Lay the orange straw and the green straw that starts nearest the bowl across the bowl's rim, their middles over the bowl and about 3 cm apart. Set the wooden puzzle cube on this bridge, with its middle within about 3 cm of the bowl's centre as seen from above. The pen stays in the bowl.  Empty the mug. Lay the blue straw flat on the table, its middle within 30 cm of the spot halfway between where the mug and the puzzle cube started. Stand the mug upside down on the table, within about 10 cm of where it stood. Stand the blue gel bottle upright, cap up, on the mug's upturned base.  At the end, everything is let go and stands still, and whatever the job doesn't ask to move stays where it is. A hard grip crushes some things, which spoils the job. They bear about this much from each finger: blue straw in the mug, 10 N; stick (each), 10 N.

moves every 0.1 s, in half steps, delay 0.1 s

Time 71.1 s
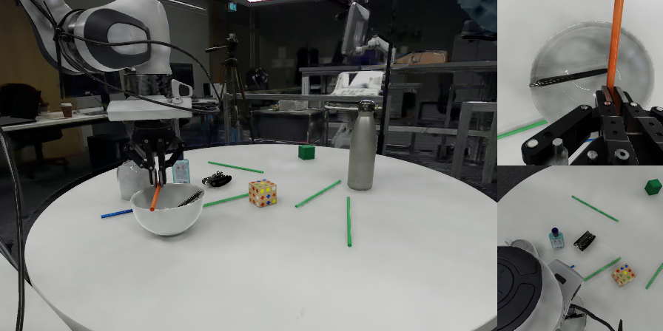C517 R452557402499600500402499482008e401414330

R500500504
R498500504
R498500504
R498500502
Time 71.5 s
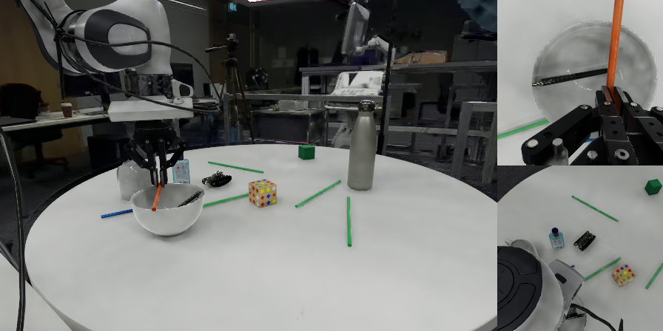C517 R452557402500600500402500482008e401414331

R498500502
hold
hold
R500508500
R500514500
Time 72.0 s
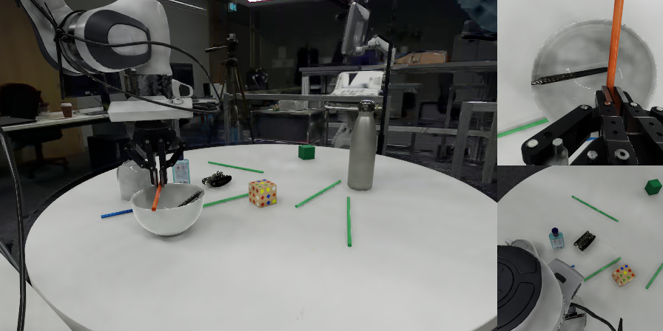C517 R452557403499600501402500482008e401414331

R500518498
R500522496
R500524494
R500526494
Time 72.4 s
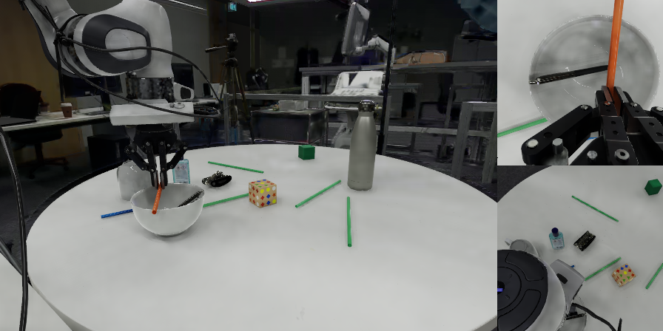C517 R452558403498600502402499482008e400415335

R500522492
R502516490
R502512490
R500508492
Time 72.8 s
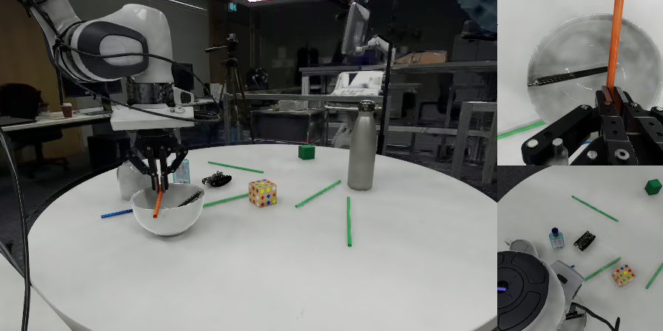C517 R452561404499600501402499482008e397415340

R498506492
R498506494
R496504494
R496504494
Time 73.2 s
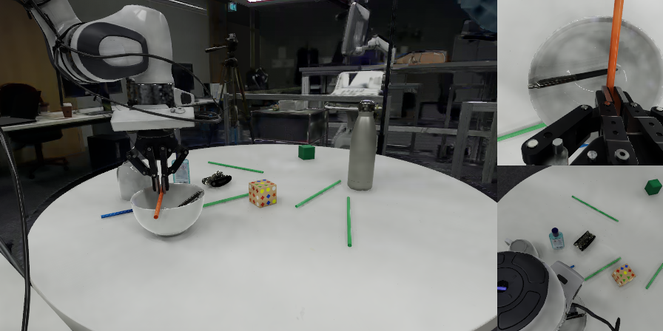C517 R452561403499600501402500482008e396415341

R496504496
R498502498
hold
hold
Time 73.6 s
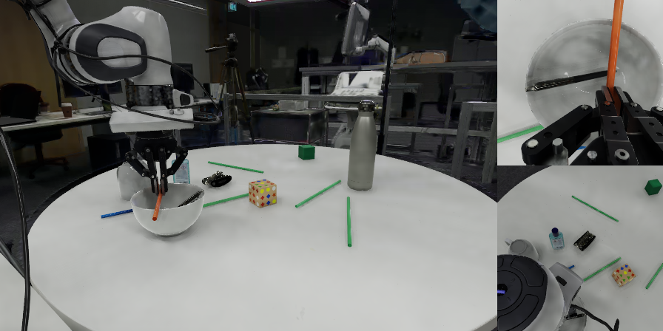C517 R452561403499600501402499482008e396415341

R500500500500500500520
R500498500500500500520
R500498500500500500518
R500498500500500500508
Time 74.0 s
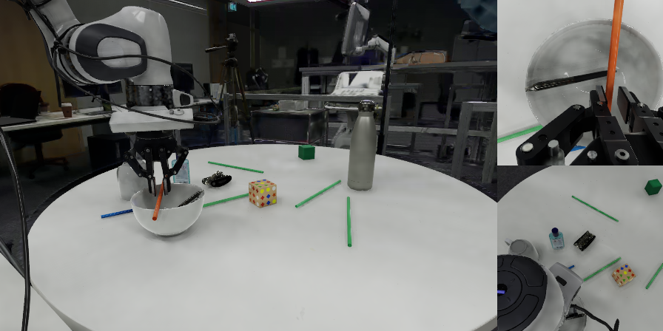C517 R452561403499600501402500482019e396415341

hold
hold
hold
hold
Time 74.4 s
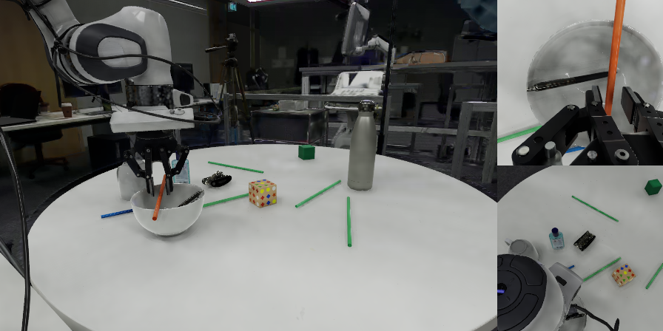C517 R452561402500600500402500481028e396415341

hold
R498490502
R498480502
R498466500
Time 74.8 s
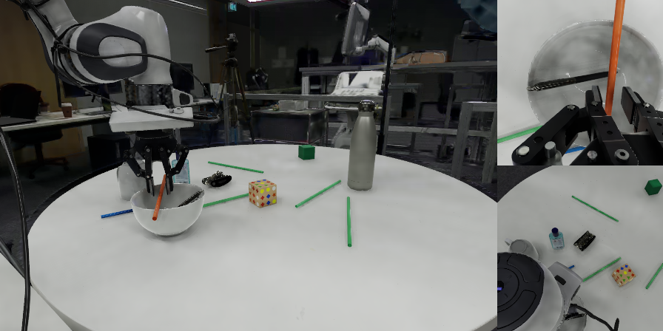C517 R452561403501600500402501481028e397415340

R496454498502502506500
R498446504502508508505
R505438514502514508505
R521454531500528506500
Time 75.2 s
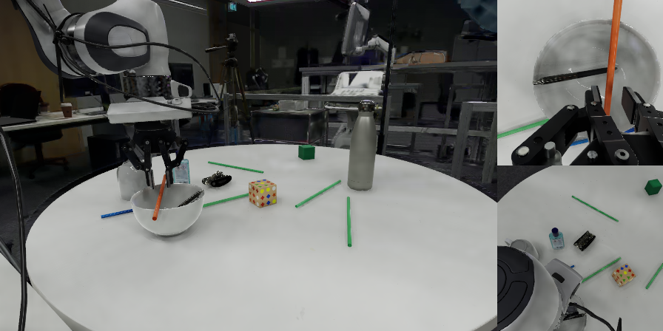C517 R452556403501600501401501483031e401415331

R536472542496540504500
R546492550492552504500
R546504548488546501500
R565512563486554495500
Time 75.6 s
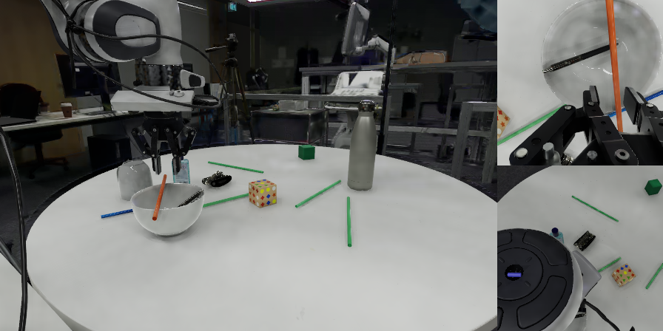C517 R456552410496600507400495505033e400415333

R584518582484568493500
R596526600482582495500
R603540606480590499500
R599552610482594503500
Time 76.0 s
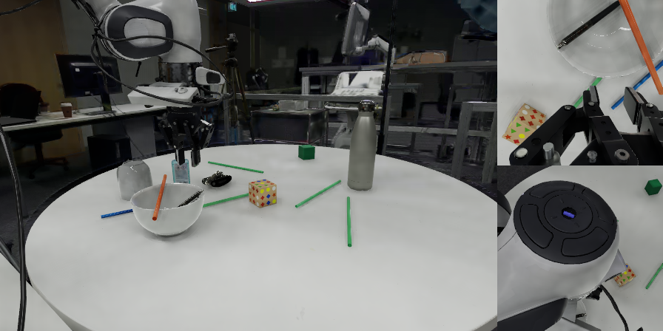C517 R466551422499600508410496542033e390419358

R586584600486584505500
R574610593488576507500
R549630568490554506500
R530640547492536508500
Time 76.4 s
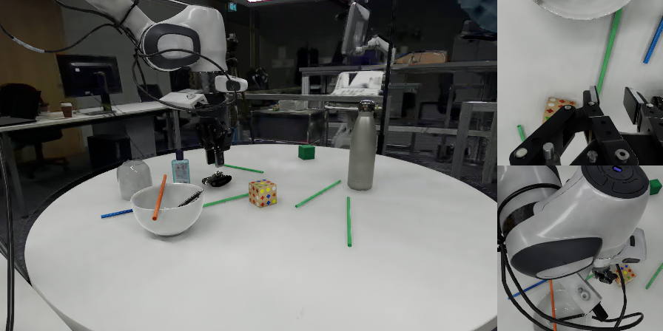C517 R480557436503600505436498577033e388433381

R511626530494518508500
R503606522496508508500
R499572518498504506500
R497548518500502506500
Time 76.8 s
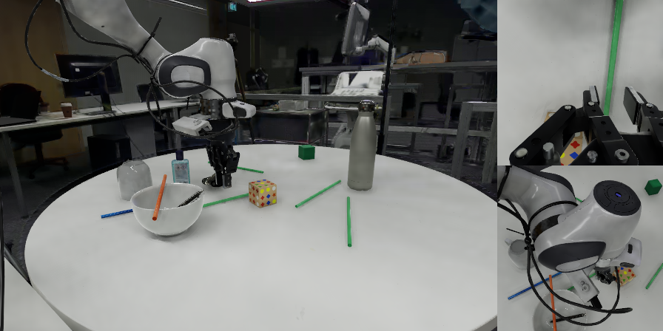C517 R483571438502600501445501583033e391444391

R495534516502502506500
R491530514502500506500
R491530512502500506500
R488532511502500506500
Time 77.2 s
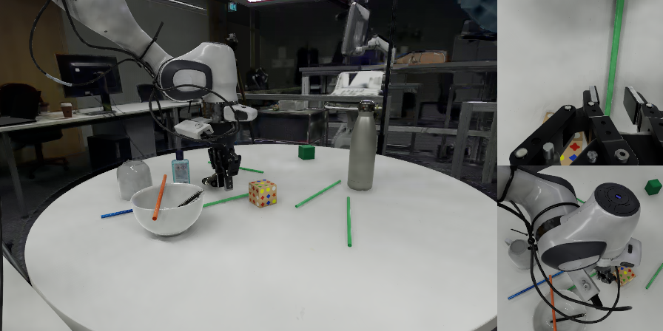C517 R484573439503600501445501584033e392446392

R490528508
R496520504
R500512502
hold
